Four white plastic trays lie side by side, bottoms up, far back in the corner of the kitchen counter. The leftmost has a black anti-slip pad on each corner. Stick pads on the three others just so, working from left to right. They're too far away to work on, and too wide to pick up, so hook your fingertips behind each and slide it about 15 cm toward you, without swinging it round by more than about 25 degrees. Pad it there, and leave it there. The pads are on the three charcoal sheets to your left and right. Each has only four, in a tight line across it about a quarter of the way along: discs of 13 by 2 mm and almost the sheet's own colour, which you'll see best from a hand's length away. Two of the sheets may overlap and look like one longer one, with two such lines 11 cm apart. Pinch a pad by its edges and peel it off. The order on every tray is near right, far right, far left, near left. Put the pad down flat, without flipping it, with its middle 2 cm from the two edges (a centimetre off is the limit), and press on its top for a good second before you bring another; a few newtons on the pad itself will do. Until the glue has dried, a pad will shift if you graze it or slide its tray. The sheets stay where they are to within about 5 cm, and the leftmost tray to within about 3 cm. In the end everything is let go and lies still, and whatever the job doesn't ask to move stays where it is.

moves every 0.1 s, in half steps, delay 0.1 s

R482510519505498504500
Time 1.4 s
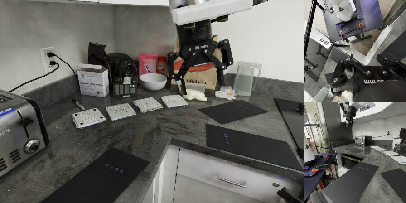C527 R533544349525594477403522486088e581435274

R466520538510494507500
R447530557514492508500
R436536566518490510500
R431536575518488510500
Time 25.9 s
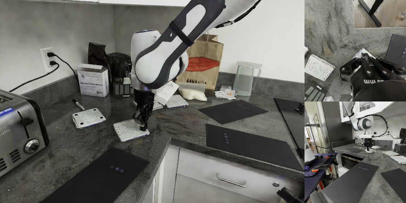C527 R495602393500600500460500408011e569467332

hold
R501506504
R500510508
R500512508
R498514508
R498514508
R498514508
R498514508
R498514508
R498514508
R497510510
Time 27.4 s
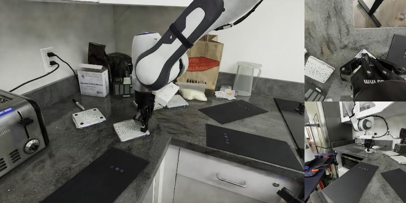C527 R496604394500600499459499409011e569468333

hold
hold
hold
hold
R498504499
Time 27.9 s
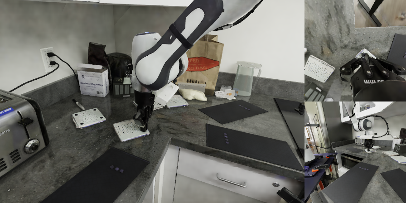C527 R495604394500600500460500408011e568468333

R498508499
R500508500500500500514
R499506502500502500510
R499502502500502500510
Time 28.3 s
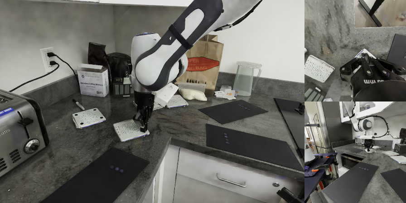C527 R495604394500600500460500408019e568469333

R499500502
R500486500
R498474499
R498474499
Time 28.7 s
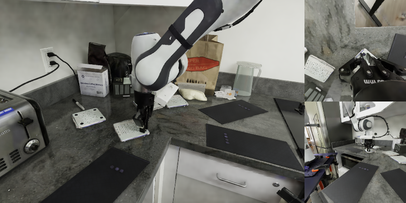C527 R495604394500600500460500408021e568469333

R501476496
R505480489498500499479
R511484485498500499479
R512488483496500499482
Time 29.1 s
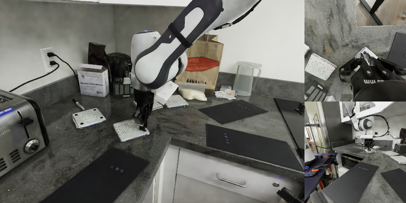C527 R495603396500600501460501408013e568468333

R512490483496500499492
R512498483
R512504483
R512504483
R511508485
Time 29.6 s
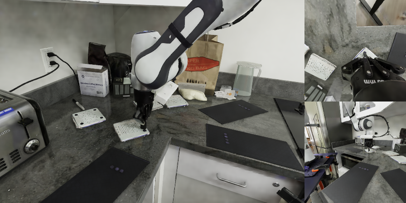C527 R495603395500600501460501408000e568468333

R510512486
R510516488
R507520490
R507520490
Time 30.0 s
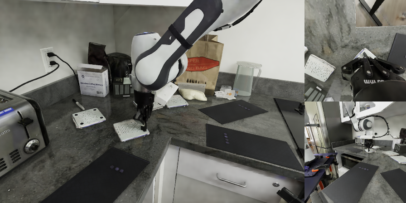C527 R495604395500600500460500408000e568469333

R507520490
R507520490
R507520490
R507520490
R507520490
R507518490
R507518490
R507518490
R507518490
R507518490
R507518490
R507518490
R507518490
R507518490
R507518490
R507518490
R507518490
R507518490
R507502490
R507484490
R497456474498502501514
R488428459
R475426432498502501514
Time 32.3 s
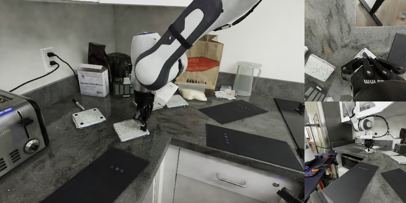C527 R495604394500600501460501408007e568468333

R466432412498502499505
R466444400
R478458416
R477464418499506498511
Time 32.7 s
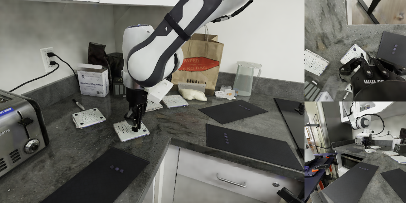C527 R487598384499600500462500407017e566464328

R475468417499506498511
R467470410498506499509
R475470425
R471472424
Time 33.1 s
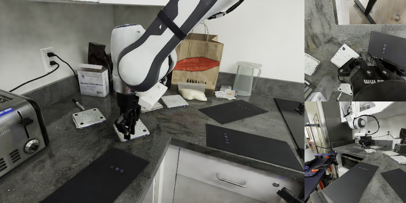C527 R482598373501600499462500407028e563462325

R468474421502506501500
R462476413501506502500
R470474428
R474490434
